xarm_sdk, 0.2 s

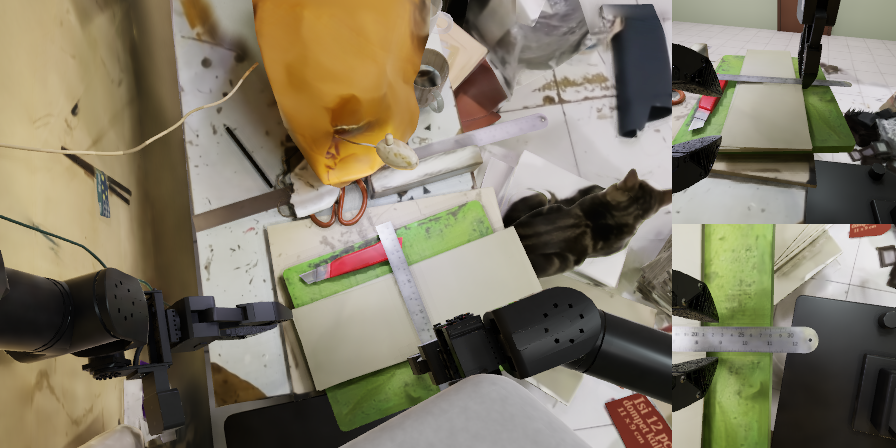R 200 -130 36, 5 2 -100, -16 99 1, 35. L 294 90 103, -5 -79 -61, -8 62 -78, 39. Camera 184 28 1029, 24 -5 -97, -20 -98 0
right.set_servo_cartesian([200.2, -130.1, 35.8, 179.4, 3.0, -170.7])
right.set_gripper_position(321)
left.set_servo_cartesian([294.1, 90.4, 102.7, -128.1, -5.4, -179.4])
left.set_gripper_position(360)

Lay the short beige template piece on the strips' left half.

right.set_servo_cartesian([205.1, -130.2, 35.7, 179.6, 3.1, -170.8])
right.set_gripper_position(332)
left.set_servo_cartesian([294.1, 90.5, 102.7, -128.1, -5.4, -179.4])
left.set_gripper_position(370)
